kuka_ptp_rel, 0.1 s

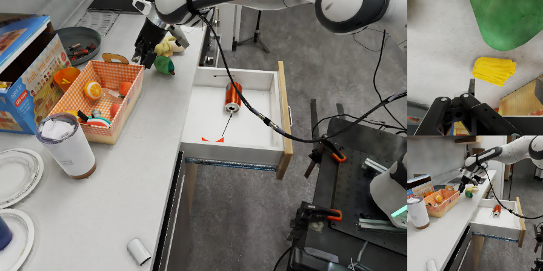R joints -28 62 30 -59 4 135 -61, 859 -76 237, 39 39 -83, -68 73 2, 74. Camera 341 538 809, 26 -58 -77, -91 -40 0

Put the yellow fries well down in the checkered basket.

PTP_REL {A1 0.56, A2 1.14, A3 -0.12, A4 1.42, A5 -0.16, A6 -0.17, A7 0.02}
GRIP(74.0)
